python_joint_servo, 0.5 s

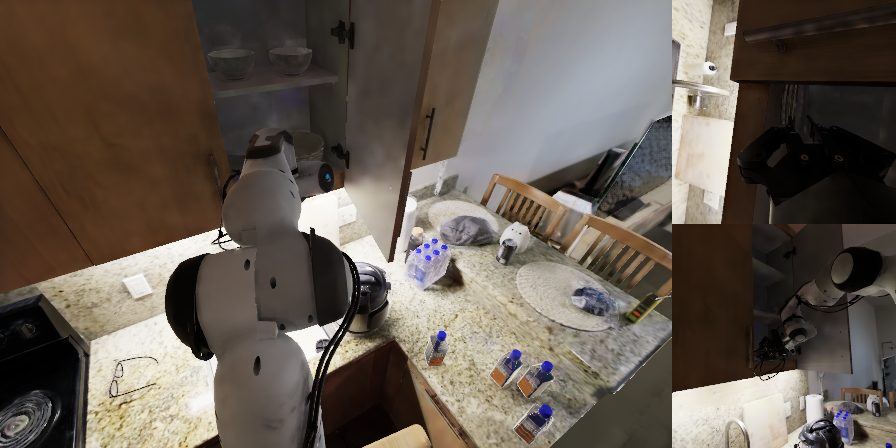R joints -7 17 -7 -97 88 138 -11, 798 -76 704, 81 46 -35, 31 17 93, 27. Camera -94 -19 1199, 73 -29 -62, -36 -93 1
arm.servo_j([-0.119, 0.300, -0.125, -1.689, 1.540, 2.416, -0.200])
arm.gripper.move(0.027)

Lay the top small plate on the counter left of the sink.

arm.servo_j([-0.122, 0.298, -0.123, -1.691, 1.537, 2.416, -0.198])
arm.gripper.move(0.028)
